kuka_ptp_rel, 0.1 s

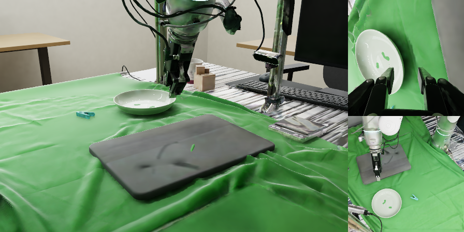R joints -8 -28 17 112 43 60 -5, 579 103 103, 22 50 -84, -34 -77 -54, 32. Camera 17 -576 362, 60 71 -36, 76 -64 0

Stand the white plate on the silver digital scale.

PTP_REL {A1 0.26, A2 -1.72, A3 0.37, A4 -0.83, A5 -0.13, A6 0.20, A7 -1.86}
GRIP(32.0)
